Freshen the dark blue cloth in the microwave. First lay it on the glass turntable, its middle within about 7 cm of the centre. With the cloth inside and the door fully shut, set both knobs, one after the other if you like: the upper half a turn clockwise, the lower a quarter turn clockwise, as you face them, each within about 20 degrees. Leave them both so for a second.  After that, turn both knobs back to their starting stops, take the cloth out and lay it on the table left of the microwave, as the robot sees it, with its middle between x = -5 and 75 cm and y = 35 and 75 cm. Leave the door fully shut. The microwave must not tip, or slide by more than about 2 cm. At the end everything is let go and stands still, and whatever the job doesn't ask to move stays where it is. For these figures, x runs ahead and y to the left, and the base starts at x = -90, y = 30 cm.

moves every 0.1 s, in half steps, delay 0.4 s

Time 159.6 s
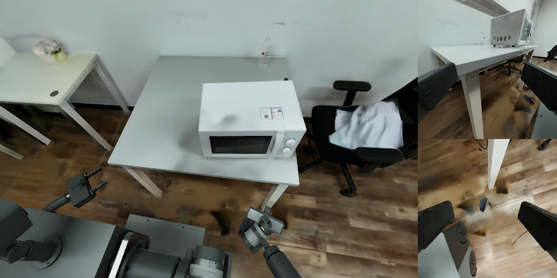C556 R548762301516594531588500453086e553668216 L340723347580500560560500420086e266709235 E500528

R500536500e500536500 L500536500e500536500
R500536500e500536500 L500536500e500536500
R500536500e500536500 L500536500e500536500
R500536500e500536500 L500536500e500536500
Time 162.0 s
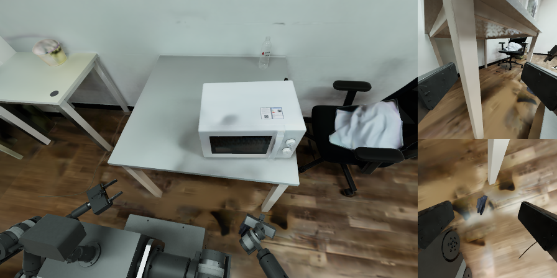C556 R548804301516594531588500453086e553709216 L340765347580500560560500420086e266751235 E500528

R500536500e500536502 L500536500e500536500
R500536500e500536500 L500536500e500536500
R500536500e500538500 L500536500e500536500
R500536500e500538500 L500536500e500536500
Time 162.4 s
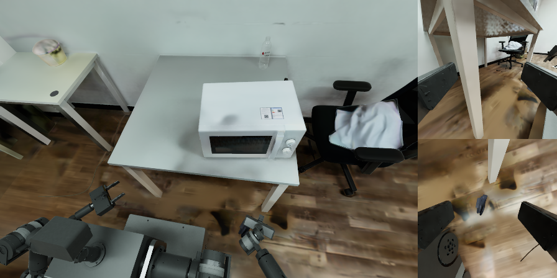C556 R547811301516594531588500453086e553717216 L340772347580500560560500420086e266758235 E500528

R500536500e500536502 L500536500e500536500
R500536500e500536502 L500536500e500536500
R500536500e500536502 L500536500e500536500
R500536500e500536500 L500536500e500536500
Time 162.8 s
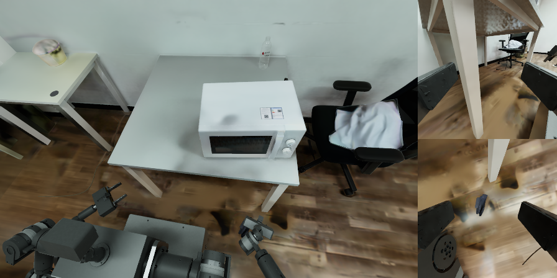C556 R548818301516594531588500453086e553724216 L340779347580500560560500420086e266765235 E500528

R500536500e500538500 L500536500e500536500
R498538500e500538500 L500536500e500536500
R498538500e500536502 L500538500e500536500
R500536500e500536500 L500536500e500536500
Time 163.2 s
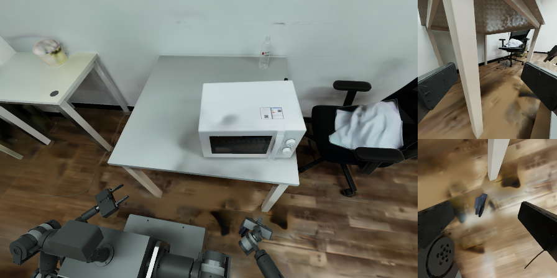C556 R548825301516594531588500453086e553731216 L340786347580500560560500420086e266772235 E500528

R500536500e500536500 L500536500e500536500
R500524498e500524500 L500524500e500524500
R500512500e500512500 L500512500e500512500
R500506500e500506502 L500506500e500506500
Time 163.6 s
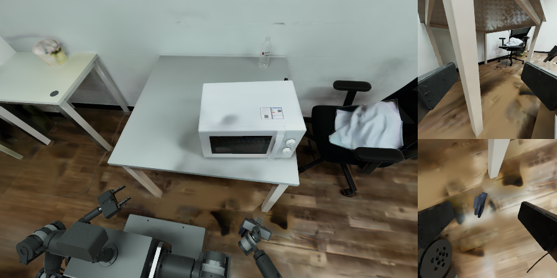C556 R547831301516594531588500453086e553737216 L340792347580500560560500420086e266778235 E500528

R500506500e500506500 L500506500e500508500
R500506500e502506500 L500506500e500510500
R500504500e502506500 L500506500e498510500
R500506500e502506502 L500504500e498512498
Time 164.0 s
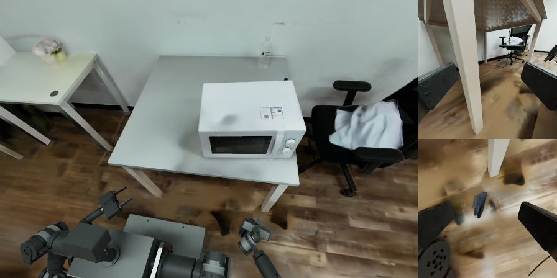C556 R547835301516594531588500453086e553741216 L340797347580500560560500420086e266783235 E500528

R500508500e500508502 L500506500e500510500
R500506500e500506500 L500506500e500508500
R500504500e500506500 L500506500e498508500
R500504500e502506500 L500506500e498510500
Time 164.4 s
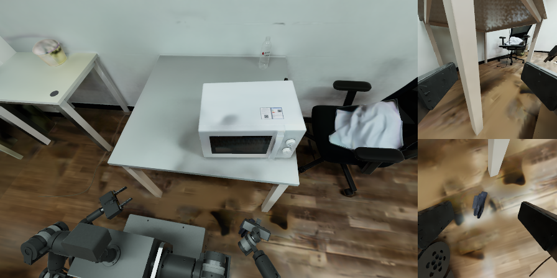C556 R547837301516594531588500453086e553743216 L340798347580500560560500420086e266784236 E500528

R500506500e502506502 L500506500e498512498
R500508500e500508502 L500506500e500510500
R500506500e500506500 L500506500e500506500
R500506500e500506500 L500506500e498508500
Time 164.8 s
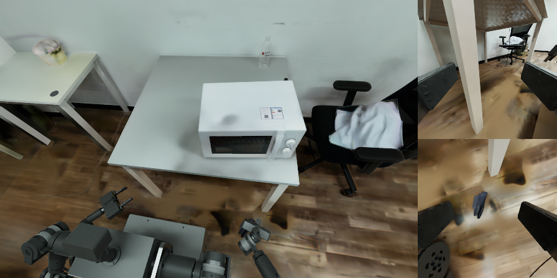C556 R547838301516594531588500453086e553743216 L340799347580500560560500420086e266785236 E500528

Re502504500 Le498508500
Re502502500 Le498506498
Re502502500 Le498506498
Re502502500 Le498508498
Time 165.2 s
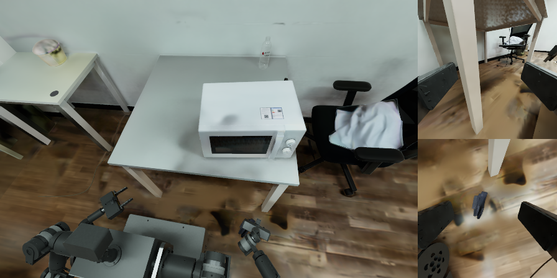C556 R547838301516594531588500453086e553745216 L340800347580500560560500420086e266786236 E500528

Re502502500 Le498506498
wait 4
R485540497500506500500
R471582495502512500500
R463598496504514499500
R461596497504514497500
R460596495502512498500
R461596497502512500500
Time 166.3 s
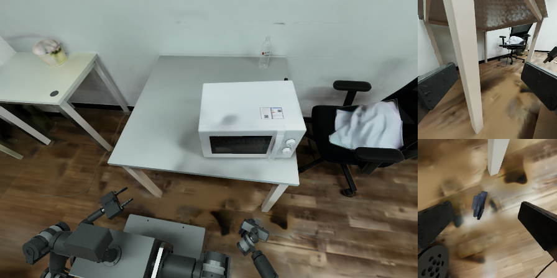C556 R546844301518593531587500451086e551750216 L340801347580500560560500420086e266786236 E500528

R461596497504512499500e435580499
R461596497504512497500e429576500
R460598495502514498500
R461596497502512500500
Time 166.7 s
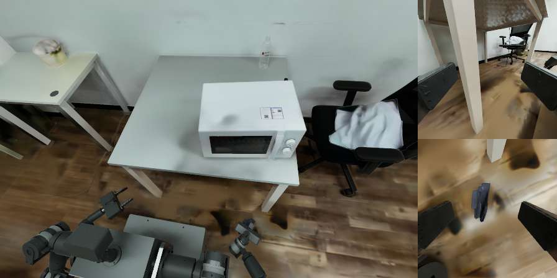C556 R539865300522593530581499442086e541768217 L340801347580500560560500420086e266786236 E500528

R475554498502506500500
R490514500
hold
hold
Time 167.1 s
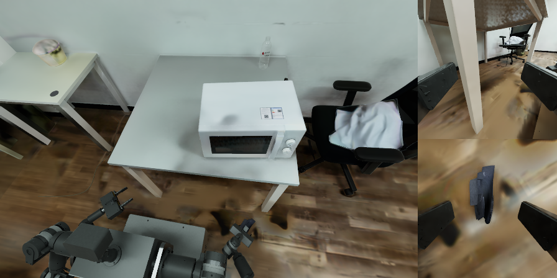C556 R531886299527592529575499434086e528782218 L340801347580500560560500420086e266786236 E500528

hold
R500524500
R498550500
R494554503
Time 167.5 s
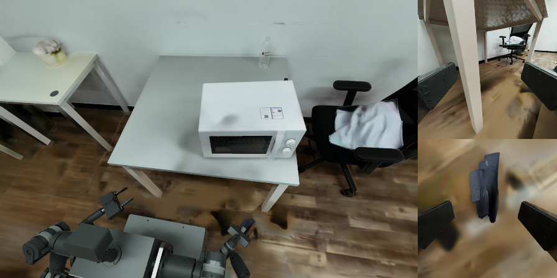C556 R529890298527592530574500433086e524786219 L340801347580500560560500420086e266786236 E500528

R494548503
R498542502
R498540500
R498522500
R498504502
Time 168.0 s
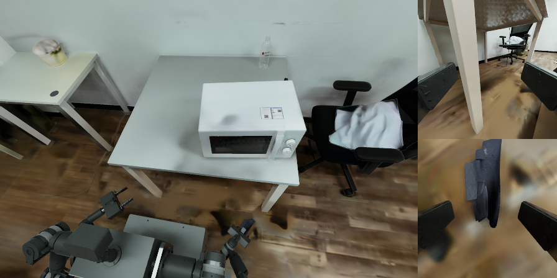C556 R529899298528592529574499432086e521789221 L340801347580500560560500420086e266786236 E500528

hold
hold
hold
hold
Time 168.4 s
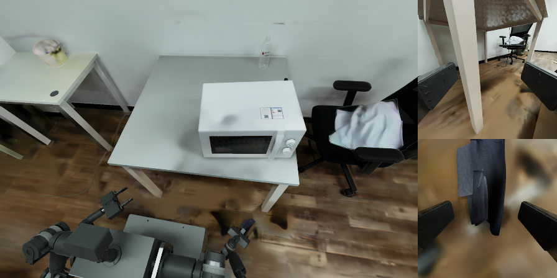C556 R529905298528592529574499432086e518791224 L340801347580500560560500420086e266786236 E500528

R500504500
R500506500
R500506500
R500506500
R500506500
R500506500
R498506500
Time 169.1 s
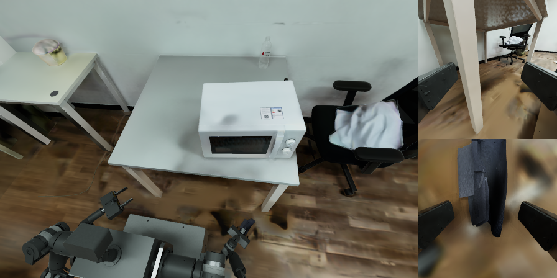C556 R529906298528592529574500432086e517791224 L340801347580500560560500420086e266786236 E500528

R498506500
R500506502
R500506502
R500506500
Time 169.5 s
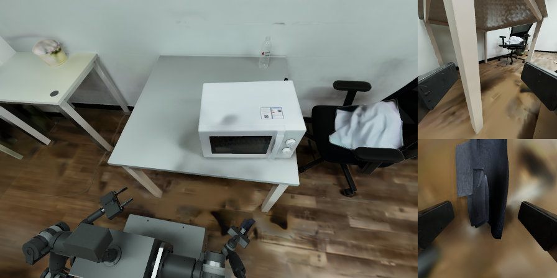C556 R529907298528592529574500432086e517792225 L340801347580500560560500420086e266786236 E500528

R500506500
R500506500
R498506500
R500506500
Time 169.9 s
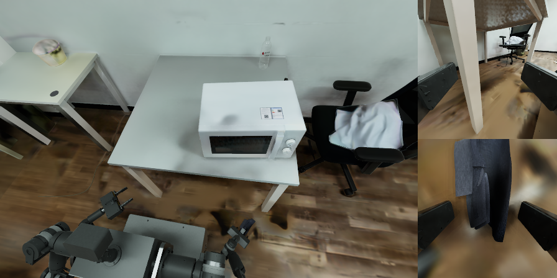C556 R529908299528592529574500432086e516792225 L340801347580500560560500420086e266786236 E500528

R500506500
R500506500
R500500500
hold
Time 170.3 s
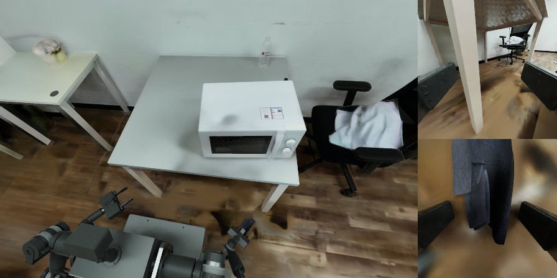C556 R529909298528592529574500432086e516793226 L340801347580500560560500420086e266786236 E500528

R494508499
R494508499
hold
R490508502
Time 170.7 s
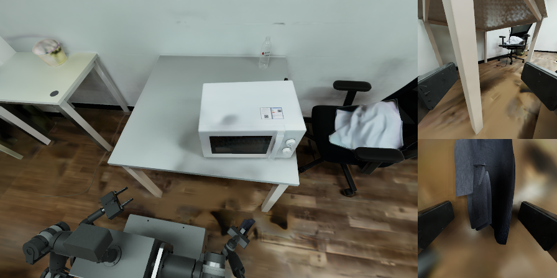C556 R529909299527591531573501432086e515793225 L340801347580500560560500420086e266786236 E500528

R488510502
R494504503
R483508507e493506507
R496504499
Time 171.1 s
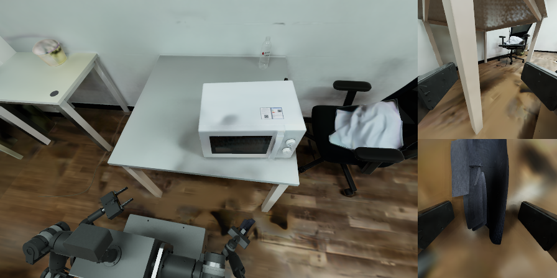C556 R530909298528591530573500432086e516793225 L340801347580500559559500420086e266786236 E500528

R482506503e491506508
R496500499
R479504508e490508510
R490498502
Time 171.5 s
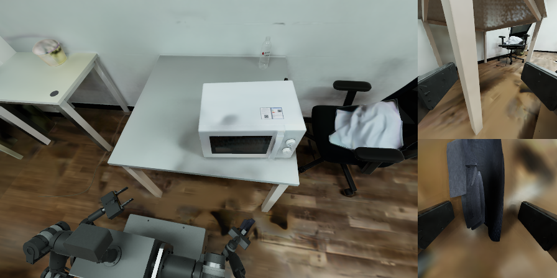C556 R531909297529591529572499431086e516792224 L341801347581500559559500419086e266786236 E500528

hold
Re496504509
Re496504509
Re496504511
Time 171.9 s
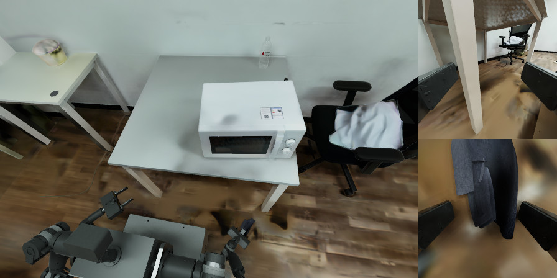C556 R528909298527591530574500432086e516793225 L340801347580500560560500420086e266786236 E500528

Re498504511
R500500500
R500498500
R500498500500500500494
R500498500500500500494
R500500500500500500488
R500500500500500500488
R502500500500500500488
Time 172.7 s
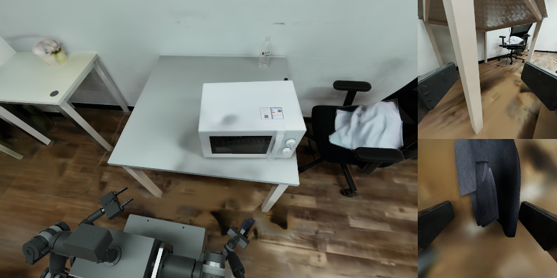C556 R528908298527591530574500432084e516793225 L340801347580500560560500420086e266786236 E500528

R500500502500500500488
R500500500500500500488
R500500500500500500488
R500500500500500500488
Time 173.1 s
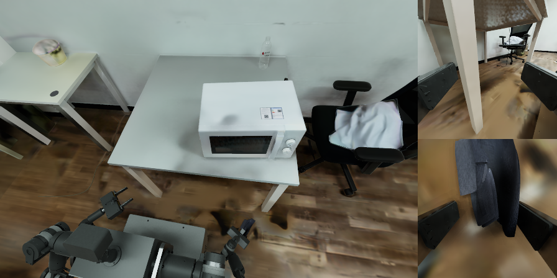C556 R528908298527591530574500432069e516792225 L340801347580500560560500420086e266786236 E500528

R500500500500500500488
R500500500500500500488
R500500500500500500488
R500500500500500500488
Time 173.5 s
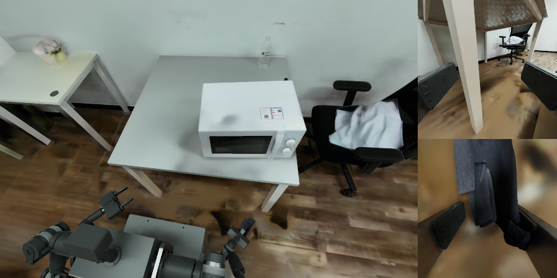C556 R528908298527591530574500432054e516792225 L340801347580500560560500420086e266786236 E500528

R500500500500500500488
R500502500500500500488
R500502500500500500488
R498500500500500500488
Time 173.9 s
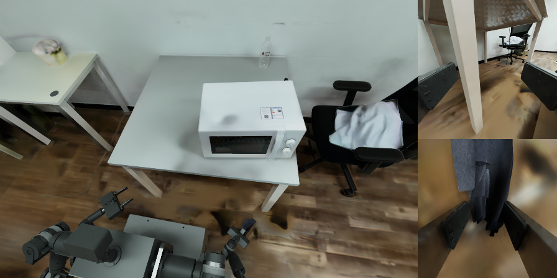C556 R529908298528591530574500432043e516792225 L340801347580500560560500420086e266786236 E500528

R500500498500500500494
R500500498500500500494
R500502500500500500494
R500502500500500500504
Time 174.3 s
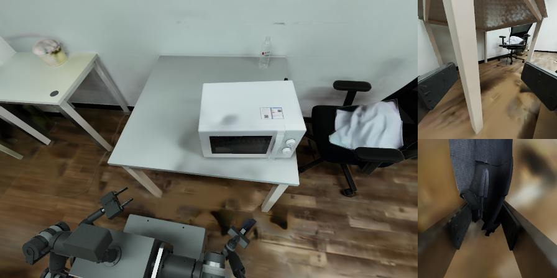C556 R529908298528591530574500432035e516792225 L340801347580500560560500420086e266786236 E500528

hold
hold
hold
R500498498
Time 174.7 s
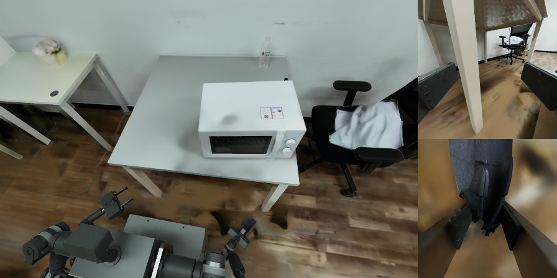C556 R529908298528591530574500432035e516792224 L340801347580500560560500420086e266786236 E500528

R498494498
R500492498
R500492500
R500490500
R500488500
R502490500
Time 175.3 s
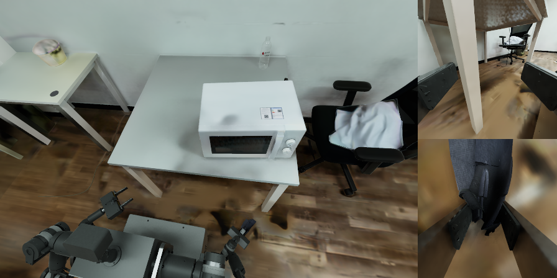C556 R529907298528591530574500432035e516792224 L340801347580500560560500420086e266786236 E500528

R502492500
R500496500
hold
hold
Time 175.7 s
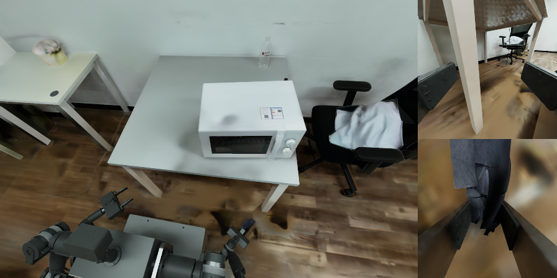C556 R528905298527591530574500432034e517791223 L340801347580500560560500420086e266786236 E500528

hold
hold
hold
hold
hold
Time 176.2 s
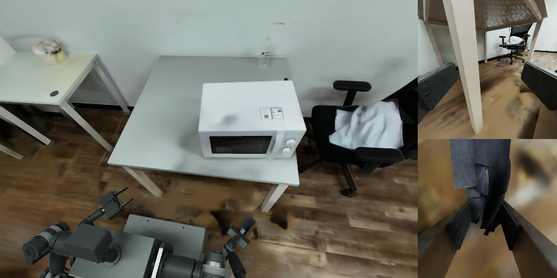C556 R528904298528591530574500432034e518791223 L340801347580500560560500420086e266786236 E500528

hold
hold
hold
hold
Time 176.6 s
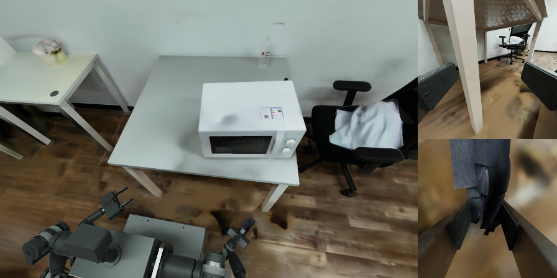C556 R528904298528591530574500432034e518791223 L340801347580500560560500420086e266786236 E500528

hold
hold
hold
hold
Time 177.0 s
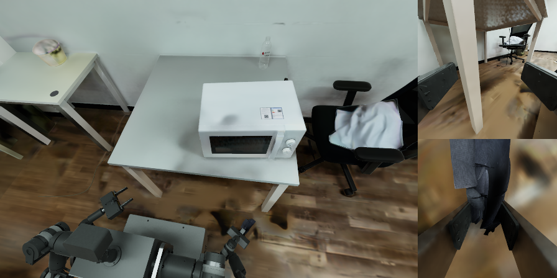C556 R528904298528591530574500432034e518791223 L340801347580500560560500420086e266786236 E500528

hold
hold
hold
hold
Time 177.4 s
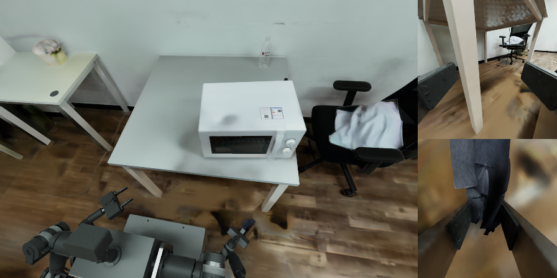C556 R528904298528591530574500432034e518791223 L340801347580500560560500420086e266786236 E500528

hold
hold
hold
hold
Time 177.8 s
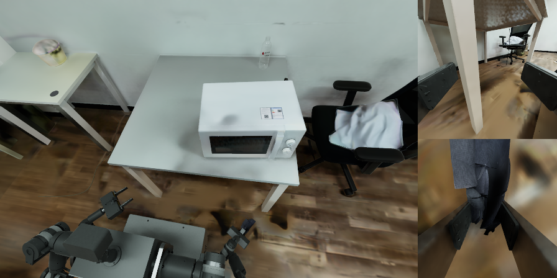C556 R528904298528591530574500432034e518791223 L340801347580500560560500420086e266786236 E500528

hold
hold
hold
hold
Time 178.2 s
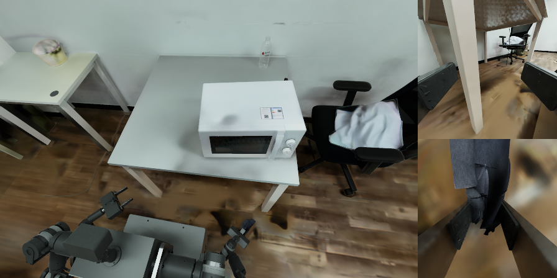C556 R528904298528591530574500432034e518791223 L340801347580500560560500420086e266785236 E500528

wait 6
R500486500e502486500 L500486500e502486500
R500472500e502472500 L500472500e502472500
R502464500e502464500 L500464500e500464500
R500464500e500464500 L500464500e500464500
R500464500e500464500 L500464500e500464500
R500464500e500464500 L500464500e500464500
R500464500e500464500 L500464500e500464500
R500464500e500464500 L500464500e500464500
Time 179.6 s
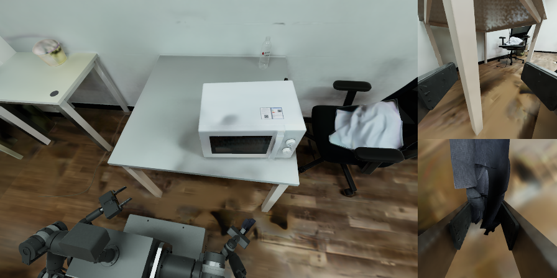C556 R528899298528591530574500432034e518786223 L340796347580500560560500420086e266781236 E500528

R500464500e500464500 L500464500e500464500
R500464500e500464500 L502464500e500464500
R500464500e500464500 L500464500e500464500
R500464500e500464500 L500464500e500464500
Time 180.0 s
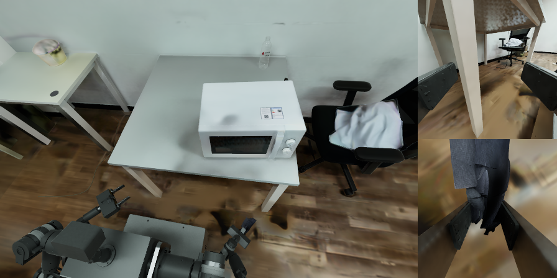C556 R529892298528591530574500432034e518779223 L340789347580500560560500420086e266774236 E500528

R500464500e500464500 L500464500e500464500
R500464500e500464500 L500464500e500464500
R500464500e500464500 L500464500e500464500
R500464500e500464500 L500464500e500464500
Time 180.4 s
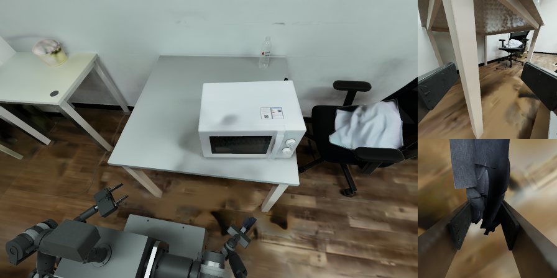C556 R529886298528591530574500432034e518773223 L340782347580500560560500420086e266768236 E500528

R500464500e500464500 L500464500e500464500
R500464500e500464500 L500464500e500464500
R500464500e500464500 L500464500e500464500
R500464500e500464500 L500464500e500464500
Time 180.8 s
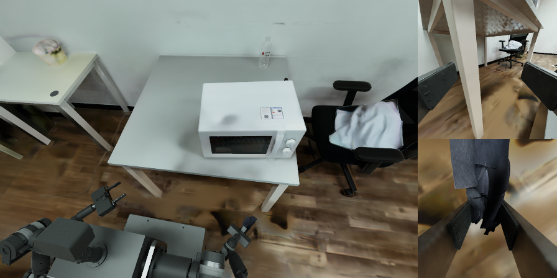C556 R529878298528591530574500432034e518765223 L340775347580500560560500420086e266760236 E500528

R500464500e500464500 L500464500e500464500
R500464500e500464500 L500464500e500464500
R500464500e500464500 L500464500e500464500
R500462500e500464500 L500464500e500464500
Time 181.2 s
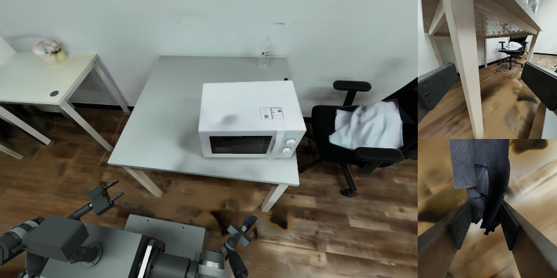C556 R528871298528591530574500432034e518758223 L340768347580500560560500420086e266753236 E500528

R500464500e500464500 L500464500e500464500
R500464500e500464500 L500464500e500464500
R500464500e500464500 L500464500e500464500
R500464500e500464500 L500464500e500464500
